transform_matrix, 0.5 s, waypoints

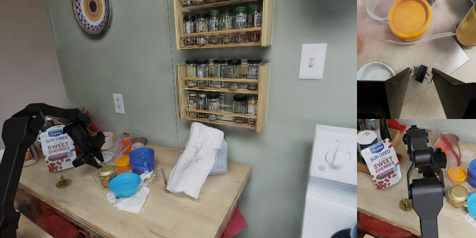R 436 167 35, 26 -32 -91, -90 -43 -10, 38. Camera -78 -603 517, 78 52 -34, 53 -84 -7
matrix: 0.359 -0.898 0.255 0.436 -0.846 -0.428 -0.317 0.167 0.394 -0.102 -0.913 0.035; gripper: 0.038

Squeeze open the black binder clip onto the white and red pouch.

matrix: 0.363 -0.897 0.254 0.435 -0.845 -0.431 -0.317 0.168 0.394 -0.100 -0.914 0.034; gripper: 0.032
